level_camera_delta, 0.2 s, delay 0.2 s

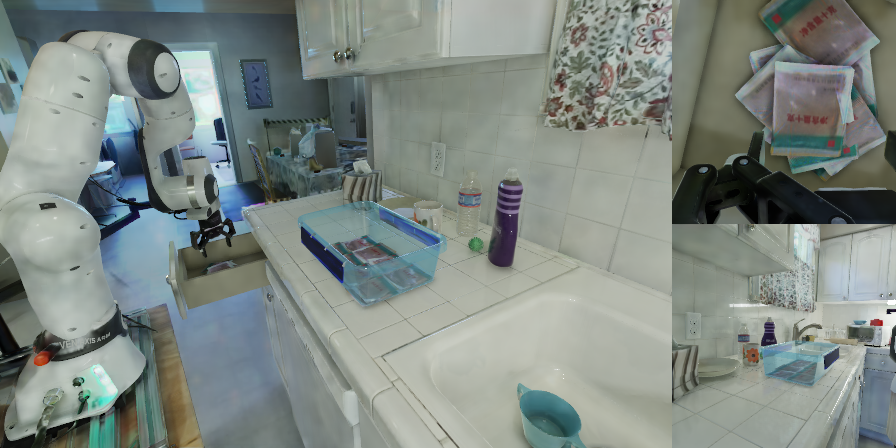R -459 507 1040, -5 99 10, 73 -3 69, 88. Camera 438, -3 38 92, 100 7 0

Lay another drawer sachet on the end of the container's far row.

R503530500501507501501
